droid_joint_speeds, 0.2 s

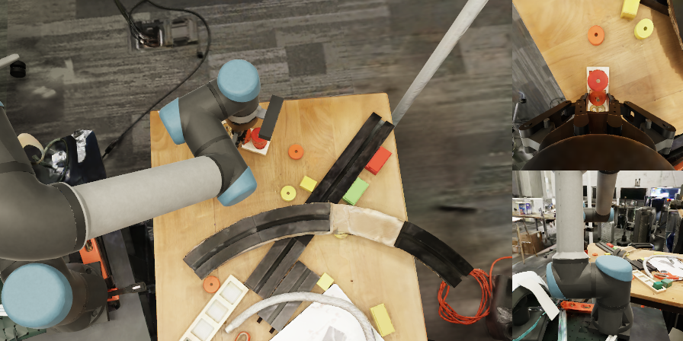R joints -162 -72 115 -132 -90 49, 454 285 54, 0 1 -100, -52 -86 -1, 36. Camera 394 -101 1181, 6 25 -97, 98 -22 0

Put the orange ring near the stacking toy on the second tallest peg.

[0.00, 0.01, 0.02, -0.03, 0.00, 0.00, 1.00]
